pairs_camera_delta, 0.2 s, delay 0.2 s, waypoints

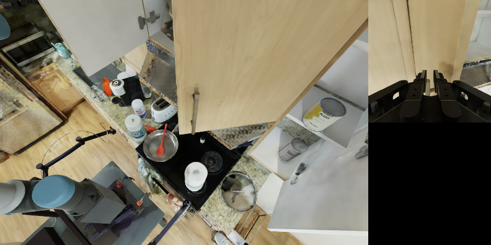R -475 -394 544, 82 -21 53, 48 75 -46, 13. Camera 1444, 0 -53 -85

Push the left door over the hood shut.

position x=+28 y=+20 z=-10 rotation rx=-0.4 ry=+0.2 rz=+0.2 grip=-13
